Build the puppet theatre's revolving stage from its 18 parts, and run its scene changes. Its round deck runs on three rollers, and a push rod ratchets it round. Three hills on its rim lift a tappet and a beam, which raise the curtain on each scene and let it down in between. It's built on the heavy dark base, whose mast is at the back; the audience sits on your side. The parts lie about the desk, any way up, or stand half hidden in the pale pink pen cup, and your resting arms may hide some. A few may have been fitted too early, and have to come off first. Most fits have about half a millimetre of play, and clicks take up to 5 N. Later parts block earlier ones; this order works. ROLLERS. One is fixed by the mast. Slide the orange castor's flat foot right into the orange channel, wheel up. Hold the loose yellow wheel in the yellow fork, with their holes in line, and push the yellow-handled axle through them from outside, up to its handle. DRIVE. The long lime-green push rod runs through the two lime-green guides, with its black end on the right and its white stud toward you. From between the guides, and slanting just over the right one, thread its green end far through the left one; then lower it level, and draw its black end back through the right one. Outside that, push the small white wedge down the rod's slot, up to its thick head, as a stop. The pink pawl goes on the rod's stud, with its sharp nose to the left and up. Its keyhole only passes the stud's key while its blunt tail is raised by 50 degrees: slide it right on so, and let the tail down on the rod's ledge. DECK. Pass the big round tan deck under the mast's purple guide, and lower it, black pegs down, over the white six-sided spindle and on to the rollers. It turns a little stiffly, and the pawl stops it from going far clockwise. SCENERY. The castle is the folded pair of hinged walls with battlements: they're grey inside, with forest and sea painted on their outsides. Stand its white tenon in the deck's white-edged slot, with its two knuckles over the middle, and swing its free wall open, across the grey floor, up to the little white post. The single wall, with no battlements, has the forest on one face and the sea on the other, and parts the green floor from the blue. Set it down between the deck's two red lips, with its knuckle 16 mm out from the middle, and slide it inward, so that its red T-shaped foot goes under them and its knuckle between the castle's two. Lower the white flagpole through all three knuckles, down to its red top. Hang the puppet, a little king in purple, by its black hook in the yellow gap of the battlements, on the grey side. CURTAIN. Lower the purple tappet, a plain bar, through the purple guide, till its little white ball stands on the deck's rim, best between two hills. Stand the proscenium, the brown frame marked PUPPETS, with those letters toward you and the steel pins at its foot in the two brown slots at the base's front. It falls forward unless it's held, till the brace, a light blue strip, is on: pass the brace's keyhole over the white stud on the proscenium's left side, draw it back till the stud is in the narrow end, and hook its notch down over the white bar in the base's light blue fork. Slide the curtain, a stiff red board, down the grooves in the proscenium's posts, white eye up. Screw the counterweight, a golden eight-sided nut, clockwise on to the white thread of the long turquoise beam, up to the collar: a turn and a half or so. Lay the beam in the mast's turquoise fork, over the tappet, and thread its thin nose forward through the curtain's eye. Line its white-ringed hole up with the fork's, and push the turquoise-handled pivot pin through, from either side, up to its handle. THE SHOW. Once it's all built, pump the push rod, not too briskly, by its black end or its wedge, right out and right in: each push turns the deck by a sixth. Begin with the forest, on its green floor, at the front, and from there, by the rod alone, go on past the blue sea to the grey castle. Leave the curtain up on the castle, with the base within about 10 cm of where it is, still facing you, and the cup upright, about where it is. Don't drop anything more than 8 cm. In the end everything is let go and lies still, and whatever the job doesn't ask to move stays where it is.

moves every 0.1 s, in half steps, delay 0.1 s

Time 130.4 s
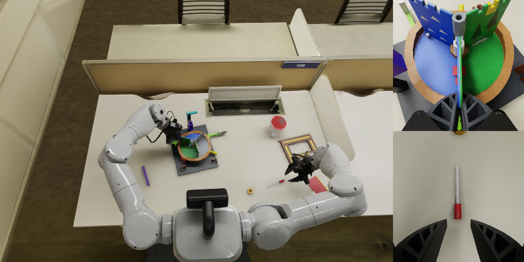C560 R624806355456589485468500595031e629699305 L482796404548587489479500402004e426706343

L514502495
L518500494
L519500492
L521500492
